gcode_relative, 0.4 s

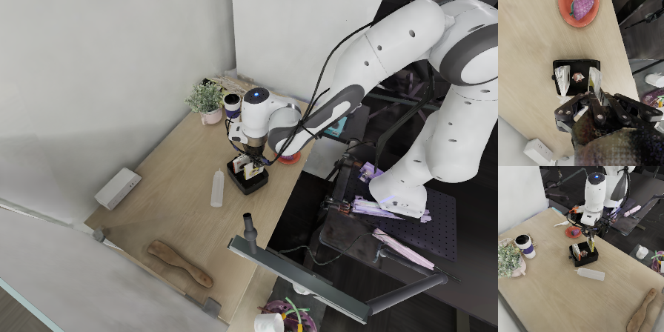R 547 195 169, -1 0 -100, -88 48 0, 14. Camera 360 616 887, 24 -48 -85, -89 -45 0

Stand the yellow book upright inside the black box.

G91 G1 X0.7 Y0.2 Z-47.6 A0.0 B0.0 C0.0 S0.0
